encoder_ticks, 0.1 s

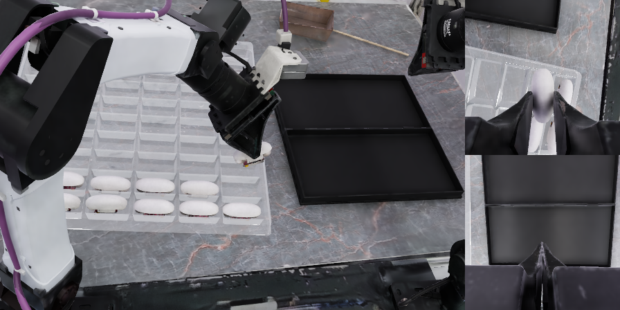R joints 13 69 71 -50 6 10, 300 -247 230, 66 5 -75, 3 -100 -4, 0. L joints -39 94 65 -30 38 26, 228 3 119, -7 -74 -67, -96 -13 25, 22. Camera -266 190 713, 61 -20 -77, -12 -98 16
2194,2838,2851,1479,2117,2164,0,1605,3114,2785,1707,2477,2349,22

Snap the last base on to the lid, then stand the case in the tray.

2202,2854,2833,1476,2136,2161,0,1543,3141,2825,1623,2371,2454,0
